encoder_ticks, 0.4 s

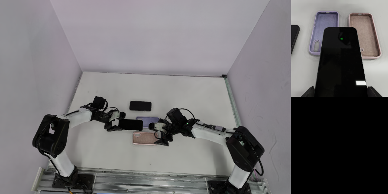R joints 46 106 63 -11 -30 -34, 248 -23 87, 0 71 -70, -100 0 1, 94. L joints -16 103 57 -23 46 63, 313 186 76, 3 -76 -65, -100 -3 -2, 71. Camera -117 17 992, 56 3 -83, 5 -100 0
2572,3254,2769,1918,1711,1660,94,1868,3224,2694,1787,2575,2769,71

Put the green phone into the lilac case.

2511,3106,2652,1839,1668,1600,95,1858,3316,2821,1736,2583,2768,30
